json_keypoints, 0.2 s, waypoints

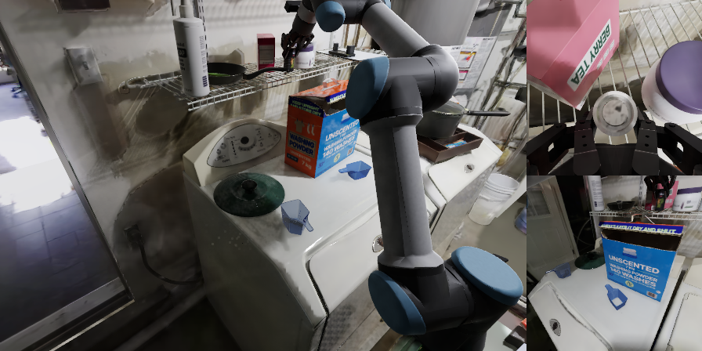R 836 -237 377, 55 -8 -83, -14 -99 0, 39. Camera 19 537 564, 65 -51 -57, -61 -79 1
{"arm": {"points": [770.8, -227.4, 476.8, 840.7, -207.9, 376.8, 832.2, -266.6, 376.9]}}

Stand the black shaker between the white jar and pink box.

{"arm": {"points": [767.9, -226.3, 473.5, 835.4, -226.2, 373.8, 832.6, -246.0, 373.9]}}
